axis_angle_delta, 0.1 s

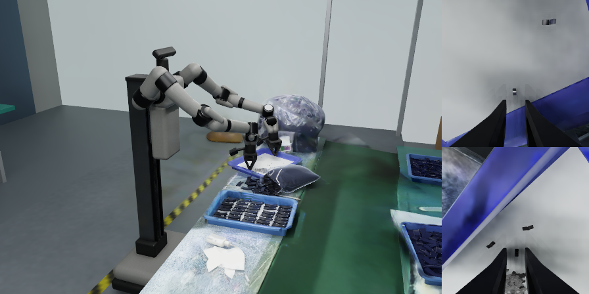R 405 134 21, 1 -1 -100, -34 94 -1, 18. L 492 350 34, 10 7 -99, -54 84 1, 17. Camera 906 -1720 836, -32 88 -34, 94 34 0

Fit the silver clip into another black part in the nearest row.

right position: -0.1 0.0 -0.2; rotation: 0.12 0.11 -0.99 0.4; gripper: 0.2
left position: 0.0 0.0 0.0; gripper: 1.9
